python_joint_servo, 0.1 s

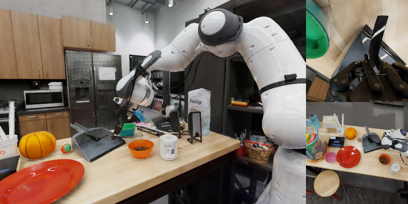R joints -11 28 24 -108 20 151 -68, 684 179 49, 22 38 -90, -87 50 0, 21. Camera -28 519 344, 75 -65 -15, -65 -76 -1
arm.servo_j([-0.191, 0.497, 0.419, -1.882, 0.351, 2.627, -1.183])
arm.gripper.move(0.021)

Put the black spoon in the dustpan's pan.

arm.servo_j([-0.144, 0.539, 0.398, -1.831, 0.328, 2.627, -1.149])
arm.gripper.move(0.000)
